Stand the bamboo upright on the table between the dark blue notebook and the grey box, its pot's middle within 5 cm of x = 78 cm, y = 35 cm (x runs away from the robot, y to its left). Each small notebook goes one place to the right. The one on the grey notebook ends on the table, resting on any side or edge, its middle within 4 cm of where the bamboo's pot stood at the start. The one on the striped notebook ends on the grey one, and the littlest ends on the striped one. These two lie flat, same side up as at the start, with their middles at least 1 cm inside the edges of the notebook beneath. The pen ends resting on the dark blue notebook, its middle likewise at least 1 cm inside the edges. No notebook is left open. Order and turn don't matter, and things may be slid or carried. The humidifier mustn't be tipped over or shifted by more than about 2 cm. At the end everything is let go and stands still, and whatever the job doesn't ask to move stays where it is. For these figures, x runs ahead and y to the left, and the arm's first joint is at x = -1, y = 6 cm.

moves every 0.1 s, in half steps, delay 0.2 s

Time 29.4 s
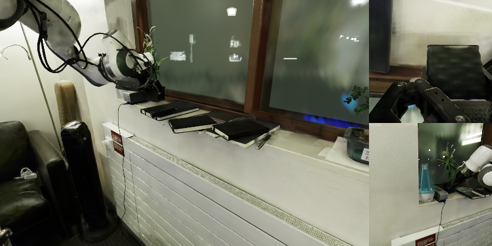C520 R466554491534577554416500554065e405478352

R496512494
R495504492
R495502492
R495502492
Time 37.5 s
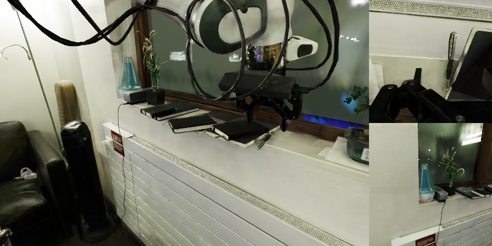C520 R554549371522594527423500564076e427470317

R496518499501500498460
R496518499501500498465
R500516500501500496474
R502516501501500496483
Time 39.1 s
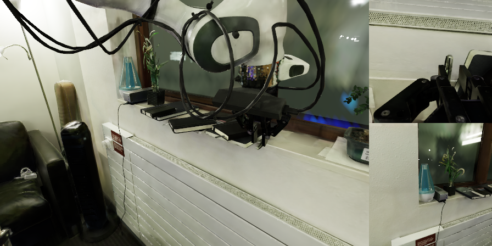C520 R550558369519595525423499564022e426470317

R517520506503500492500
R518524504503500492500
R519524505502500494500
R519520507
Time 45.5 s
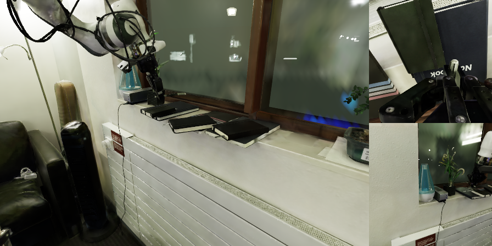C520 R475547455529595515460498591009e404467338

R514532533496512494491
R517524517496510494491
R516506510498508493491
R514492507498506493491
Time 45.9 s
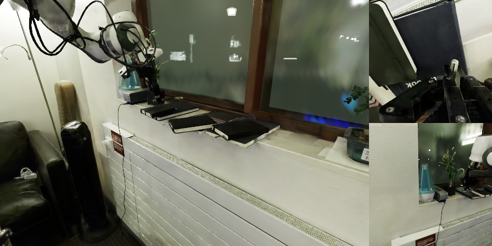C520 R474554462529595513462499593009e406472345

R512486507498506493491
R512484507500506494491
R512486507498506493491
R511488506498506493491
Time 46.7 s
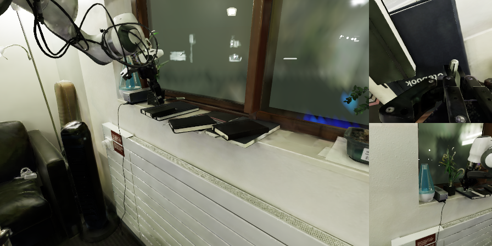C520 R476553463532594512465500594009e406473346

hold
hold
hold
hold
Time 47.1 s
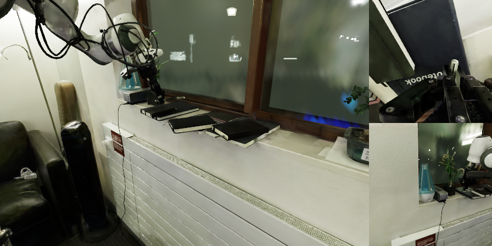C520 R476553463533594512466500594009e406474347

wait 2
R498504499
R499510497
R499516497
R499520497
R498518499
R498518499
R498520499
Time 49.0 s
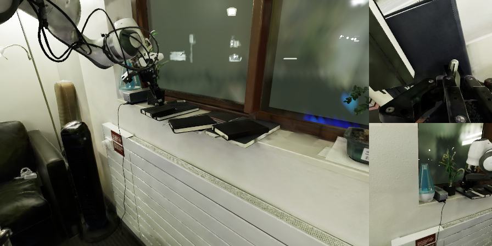C520 R476557463533594511466501594009e407475348

R500500500
hold
hold
R500500500500500500521
R500500500500500500521
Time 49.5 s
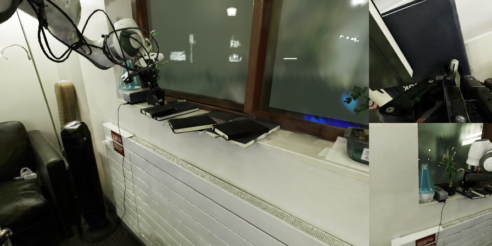C520 R476557464533594512466501594009e407475348

R500492500500500500520
R497484501500500500511
R496458501
R496434501
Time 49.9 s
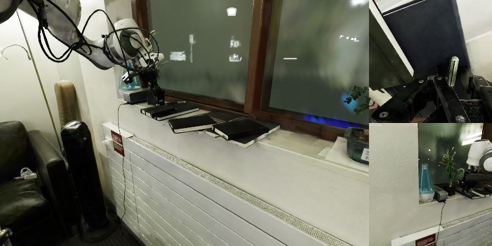C520 R477557463533594511466501594030e407475348

R504418482497490501500
R512410460495480502500
R528428423492460505500
R541450392490444509500
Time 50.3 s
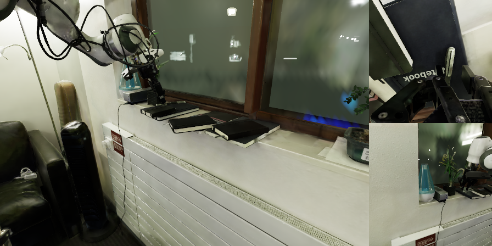C520 R478550463535593513463501593030e407473345

R546470368490432511500
R546480361492426510500
R541482362493424508500
R536482366494422506500
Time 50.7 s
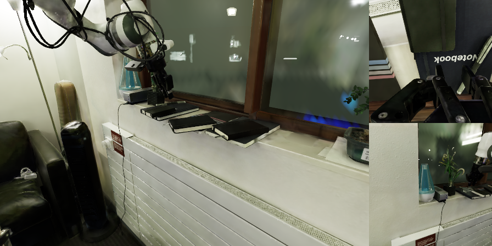C520 R489546448528595516438505578030e407468337

R534482370494422506500
R537482373495420507500
R543482369495420507500
R547484364495422507500
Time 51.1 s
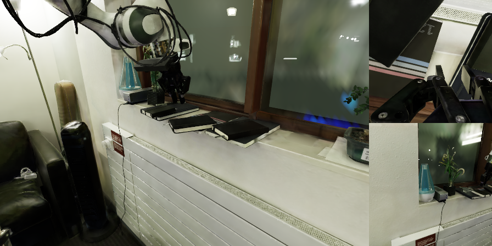C520 R499546427518596519414507550030e408463327

R550486361495422509500
R552486361495422509500
R554486362495420509500
R559482366495420509500
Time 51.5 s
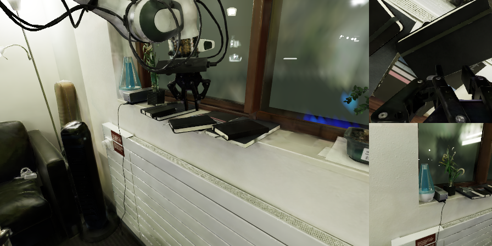C520 R510547404509598519401506515030e411462320

R562480380497424509500
R564482393498428510500
R554486428501442509500
R542486455504456508500
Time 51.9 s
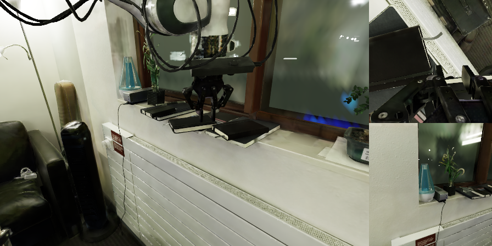C520 R518547383501599514402503483030e414463317

R523486489506470506500
R510482508507480505500
R503478516507486505500
R498476516507490505500
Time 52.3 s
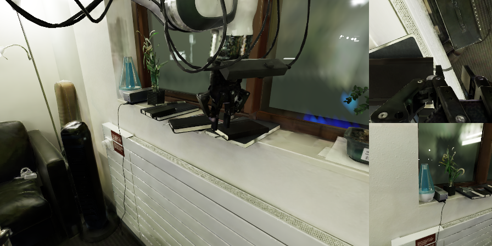C520 R525549373496599512407501464030e419465315

R496476516505492504500
R496478516505492504500
R498482516506494502500
R500488513506496502500
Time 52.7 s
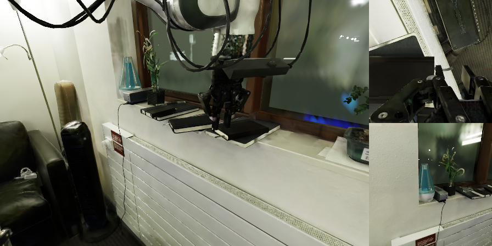C520 R525547374495599512408500461030e420465316

R500496506
hold
R501502498
hold
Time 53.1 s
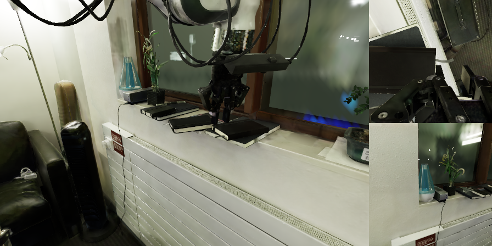C520 R525546375494599514409500459030e420466316

hold
hold
hold
R497504503500502500470
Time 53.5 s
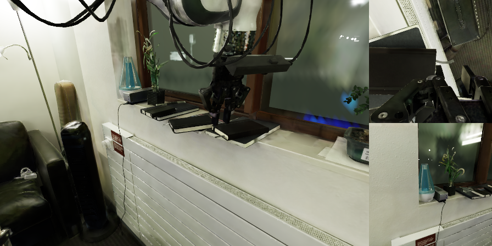C520 R525546375494599514409500459030e421466316

R494508506500504500470
R488520517500506500474
R482530525498508499484
R482544525498510499493
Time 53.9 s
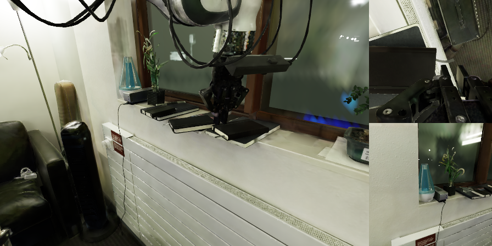C520 R524546376493599515409500459008e421466316

R487554523499510497500
R495558515499508496500
R499558508499508496500
R513542505499504496500
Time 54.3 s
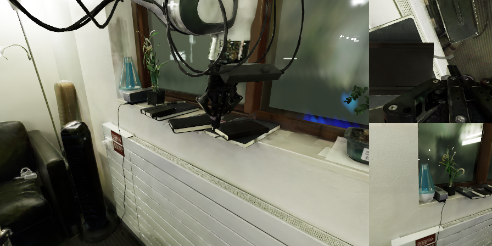C520 R522552379492599515408498461000e422466317

R523526506499500496500
R536512500500490494500
R547504494500478494500
R557502489500468494500
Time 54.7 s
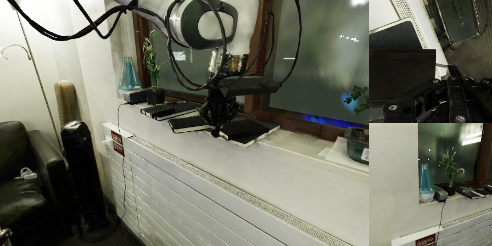C520 R523557380491599515408498460000e424468317

R559504483499462496500
R559506485497460497500
R557508489496460499500
R549508494494468498500
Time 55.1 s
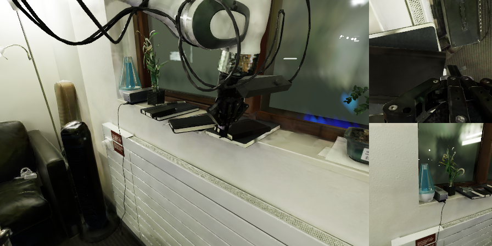C520 R529556378490598516416500445000e428472318

R541508498495474496500
R530506498493484495500
R520506499493490495500
R514504497492494497500
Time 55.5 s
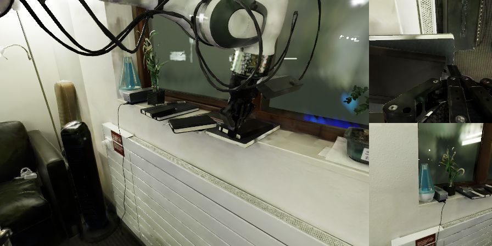C520 R534557378488598515425501434000e433476319

R510504495492496497500
R508504495492498497500
R506504494493498495500
R506504496495498496500
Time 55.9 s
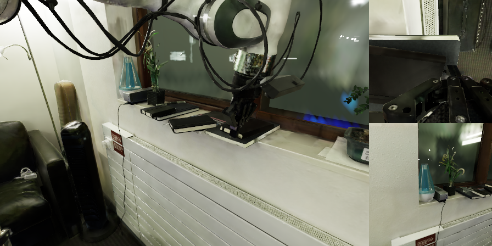C520 R535557378488598514426501433000e435477319

R503504497
hold
hold
hold
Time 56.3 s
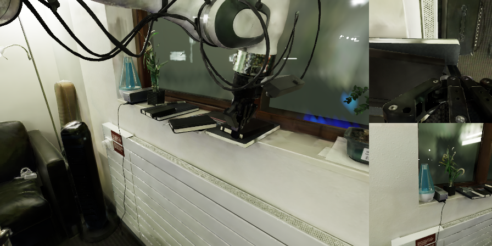C520 R536557377489599512427500432000e435478319

hold
R498500499
R495500496
R488490491
R484480486
R484464492500508500500
R482450496500512500500
R484456509500536500500
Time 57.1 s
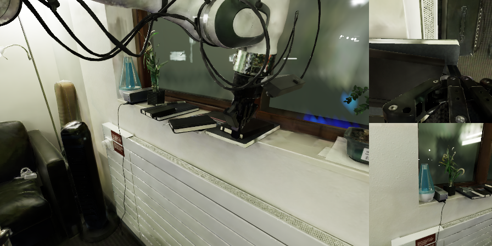C520 R536556377490599512427500432000e434477319

R484466522499556502500
R483478534501570503500
R487490542501574503500
R491496543504576501500
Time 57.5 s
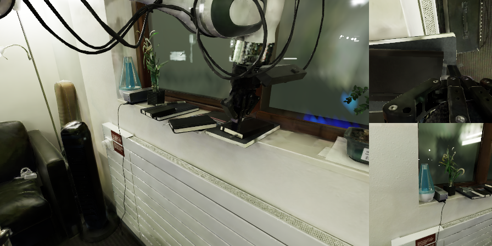C520 R536551380493599513414500449000e433476320

R491498543504576501500
R489498541504576501500
R490496539506576502500
R490496539506578502500
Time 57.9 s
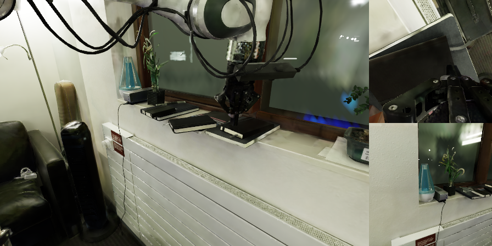C520 R537551387499599513401501483000e431476323

R490496539506578502500
R490496539506578502500
R493496538504576501500
R495498538504576501500
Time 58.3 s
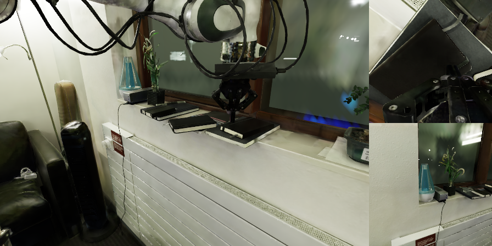C520 R537551395504599514402501521000e430476326

R497500537502576501500
R502502537503576499500
R506502536501576498500
R509508533501570498500
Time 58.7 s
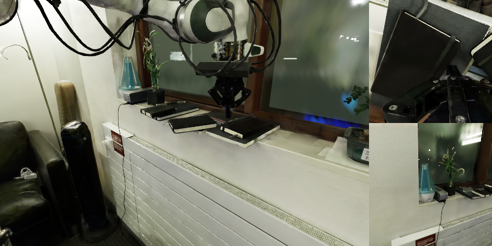C520 R535550402508599513417500555000e428476330

R513514530499566497500
R515528518499546497500
R514542507499528497500
R517544493499514497500
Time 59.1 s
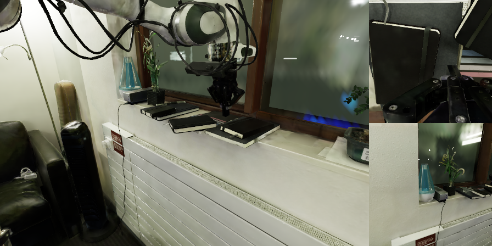C520 R535552407512599510438499578000e427478333

R516540485498508499500
R515526471498502499500
R512512462500498500500
R509504450501488498500
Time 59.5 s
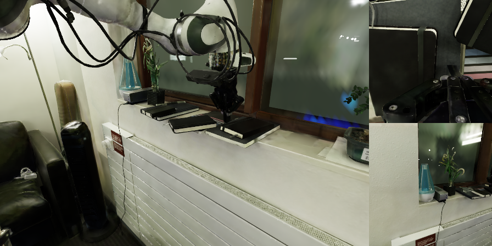C520 R537558407512599509441500581000e429480335

R505500440501480498500
R499500434502474501500
R491496431502470501500
R490496435503466503500
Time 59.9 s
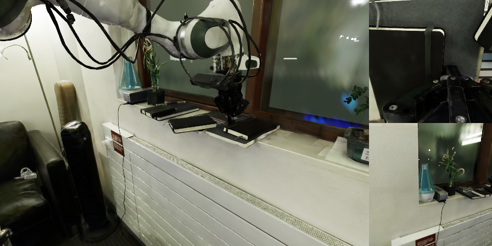C520 R540559402513599509435502576000e430479333

R490496439505464504500
R502496452505462504500
R512496462507460505500
R520496473507464505500
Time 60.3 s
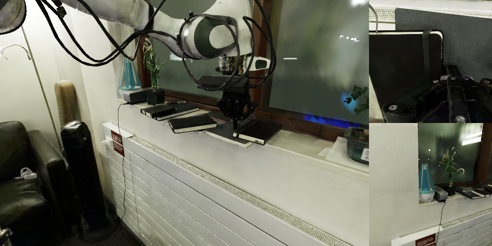C520 R543559393512599509423503564000e430478330

R530496483506468506500
R538496495504476506500
R545500504504482506500
R549502507506492506500
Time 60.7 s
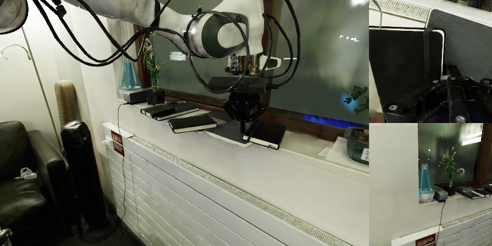C520 R547558389511599511413504550000e433480328

R551504506506498506500
R551504499506504506500
R551502495506506506500
R550500491509510503500
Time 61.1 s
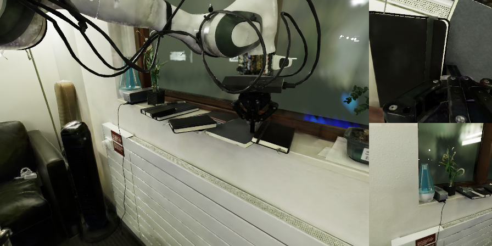C520 R554558389510599511412504548000e439486328

R551498489515512501500
R546498489517514500500
R543498488518514498500
R534498493516512497500
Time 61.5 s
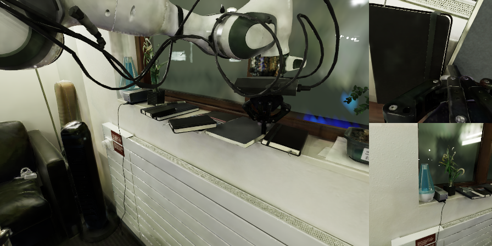C520 R561558386512598514414503552000e443492328

R526498499513510498500
R516500504511508500500
R511502506508506501500
R508504507508506501500
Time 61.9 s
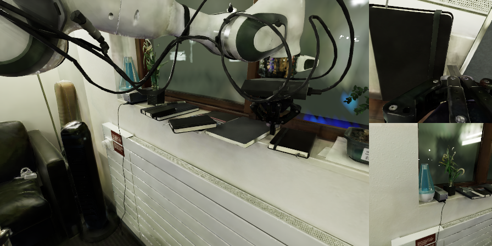C520 R565558384514598517416502555000e445493327

R506504506508506501500
R504502506508504501500
R504502506508504503500
R501502503506504502500
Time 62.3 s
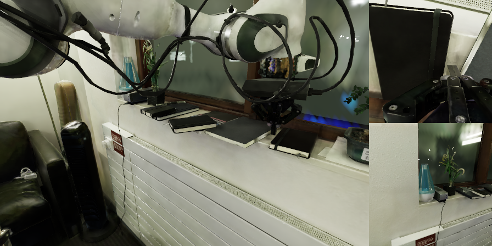C520 R566558385515597518417502556000e445494327

hold
hold
hold
hold
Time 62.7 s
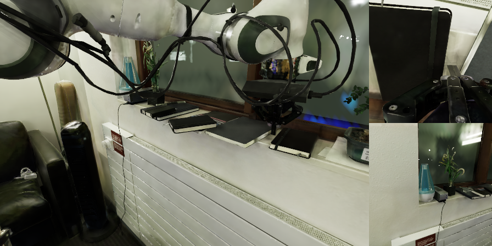C520 R566558385514597520418500557000e445494327

hold
R497500503
R492500505
R486488510
R479474511
R476468483494500500500
R475464453487502500500
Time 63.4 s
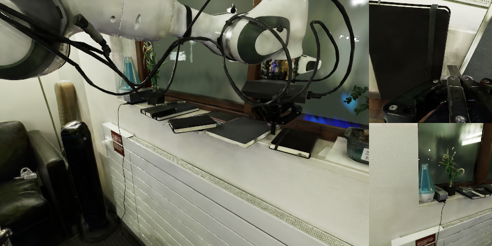C520 R566558386514597521418500557000e445494327

R472470418479504499500
R468480388473506499500
R465488374470506500500
R461490371468508499500
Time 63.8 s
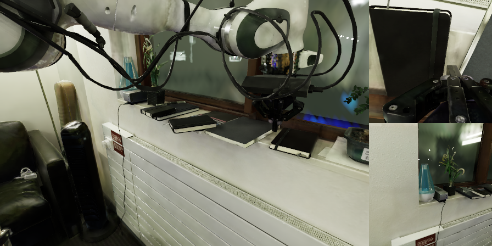C520 R566555380516597517419503559000e443490325

R463492374470508500500
R461492378470508500500
R464508404475506499500
R468524429481504500500
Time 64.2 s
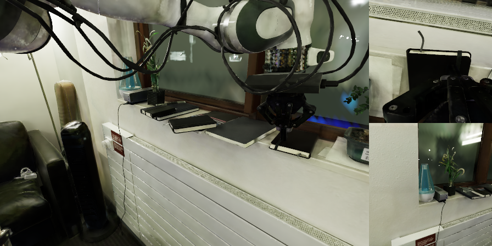C520 R564555363516599504421510561000e440485323

R474532459485502499500
R480534478488500498500
R490518492490500498500
R499502504491500497500
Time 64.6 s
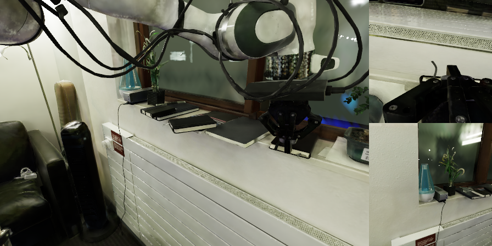C520 R563560357515599500422512562000e438482322

R509494510491500497500
R517492512491500497500
R521492512491500497500
R524494511490500498500
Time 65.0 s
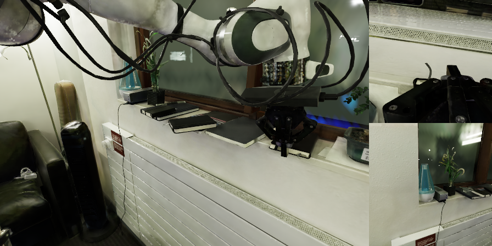C520 R563561360516599500422513562000e439483323

R517496506489500500500
R512494502491500501500
R507494498491500501500
R502492494491500501500
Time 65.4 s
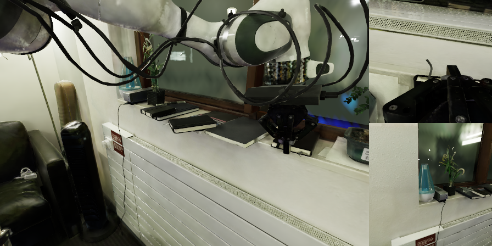C520 R566561362517599500422514562000e441486324

R498492493490500503500
R495492492490500503500
R495492490490500503500
R495492490491500501500
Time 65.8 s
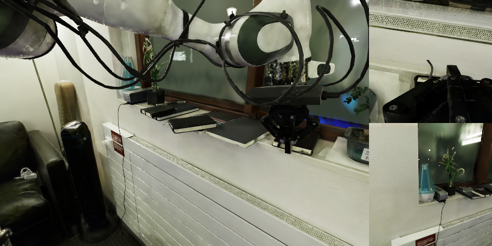C520 R567561363517598500422514561000e442487325

R497492490491500501500
R496496492494500500500
R498498495
R499500496
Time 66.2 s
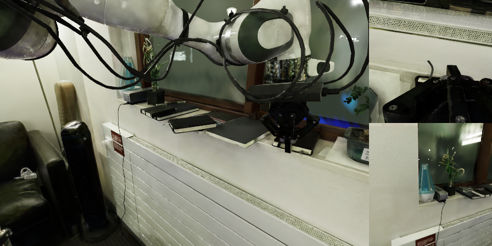C520 R566560362517599497422515561000e442488325

hold
hold
hold
hold
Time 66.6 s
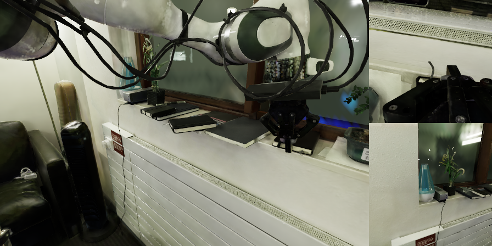C520 R566560362517598496422516561000e441488325

hold
R496500499
R493500495
R489492490
R485484484
R483456483
R479432486
R451428499496494492500
R429434513493490483500
